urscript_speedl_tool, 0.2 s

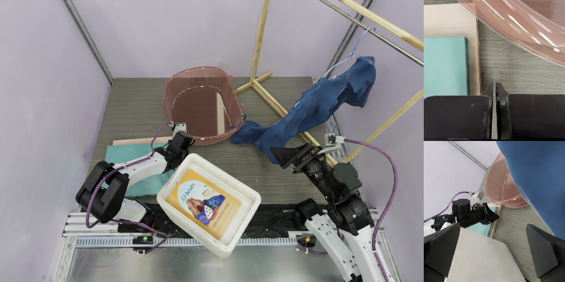R 205 652 336, -50 5 87, 62 72 31, 89. L -148 916 458, 0 74 67, 100 -1 1, 0. Camera 956, -2 87 49, 100 2 0

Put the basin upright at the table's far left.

speedl(in_tool([0.000, 0.000, 0.000, 0.00, 0.00, 0.00]), a=5) # right
rq_move(0) # right
speedl(in_tool([-0.007, -0.039, -0.007, 0.03, -0.03, -0.02]), a=5) # left
rq_move(255) # left
